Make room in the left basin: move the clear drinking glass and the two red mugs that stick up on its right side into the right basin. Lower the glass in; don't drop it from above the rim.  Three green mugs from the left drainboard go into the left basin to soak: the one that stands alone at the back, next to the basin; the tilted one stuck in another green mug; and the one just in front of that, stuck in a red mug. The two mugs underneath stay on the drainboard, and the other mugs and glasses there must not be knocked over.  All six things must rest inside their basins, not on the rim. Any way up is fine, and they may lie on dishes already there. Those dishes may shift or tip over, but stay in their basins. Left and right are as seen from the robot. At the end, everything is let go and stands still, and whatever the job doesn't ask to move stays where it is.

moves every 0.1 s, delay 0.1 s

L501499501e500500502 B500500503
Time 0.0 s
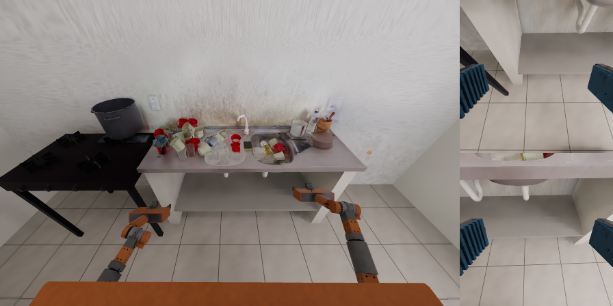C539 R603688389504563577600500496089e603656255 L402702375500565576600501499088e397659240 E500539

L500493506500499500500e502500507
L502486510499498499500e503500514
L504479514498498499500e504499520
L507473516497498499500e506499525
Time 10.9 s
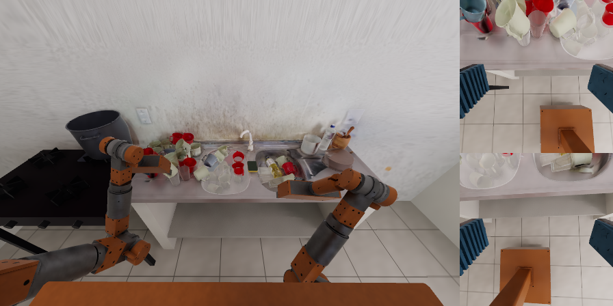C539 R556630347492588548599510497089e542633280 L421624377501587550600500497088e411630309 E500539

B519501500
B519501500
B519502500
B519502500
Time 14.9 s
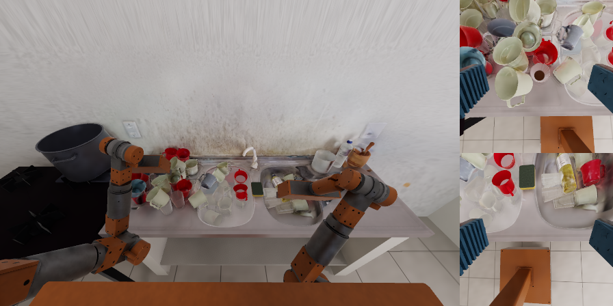C539 R556630343491588548599510499089e544633275 L420624369500587550600500499088e412631301 E500539

B519502500
B519502499
B519502499
B519502500
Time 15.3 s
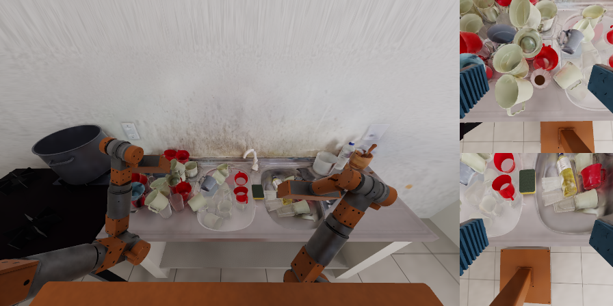C539 R556631344491588548599510499089e543634277 L420625372500587550600500499088e411632303 E500539

B519502500
B519502500
B519502500
B520502500
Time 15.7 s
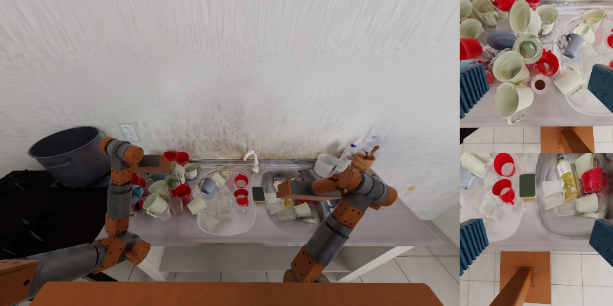C539 R557630343491588548599510499089e544634276 L420624370500587550600500499088e412631301 E500539

B520502500
B520502500
B519502500
B519502500
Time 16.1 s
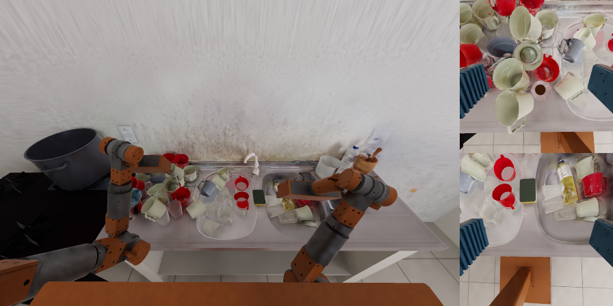C539 R556631344491588548599510499089e543634276 L420625371500587550600500499088e411632303 E500539

B519501500
B519501500
B519502500
B519502500
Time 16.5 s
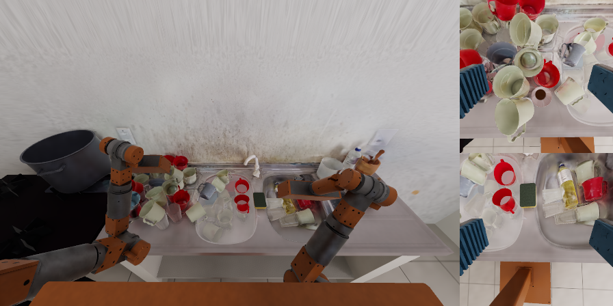C539 R559635347491588548599510499089e546638279 L423629374501587550600500499088e414636306 E500539

B519502500
B519502500
B519502499
B519502500
